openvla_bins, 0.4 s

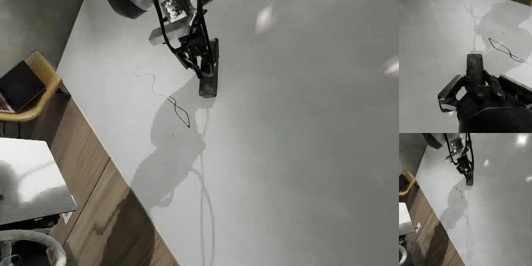R 21 -187 613, 38 72 58, -84 0 55, 46. Camera 501, 53 -81 -24

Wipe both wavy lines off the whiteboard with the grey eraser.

115 167 134 125 128 122 17
